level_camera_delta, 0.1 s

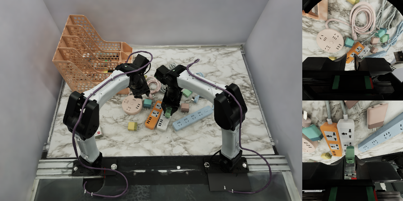R 88 858 430, 0 100 -2, 94 0 -33, 27. L -36 827 507, 17 93 33, 92 -27 28, 27. Camera 948, 0 87 50, 100 0 0

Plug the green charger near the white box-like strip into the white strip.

R501502503501502501473 L500500500500500500501
